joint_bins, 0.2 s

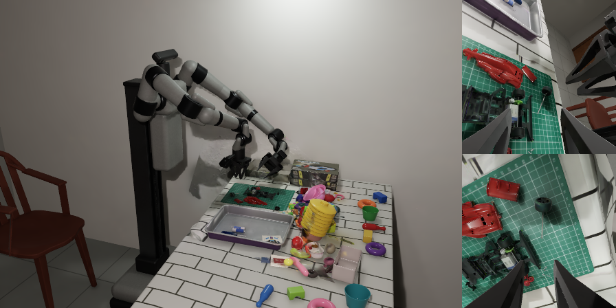R joints -69 21 -86 -93 -112 -67 0, 358 -26 99, 0 0 -100, -93 38 0, 27. L joints -50 20 -64 -41 51 10 -88, 451 48 99, -35 -88 -31, -74 6 66, 44. Camera 908 -1657 834, -32 88 -34, 94 34 0

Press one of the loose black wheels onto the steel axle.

done
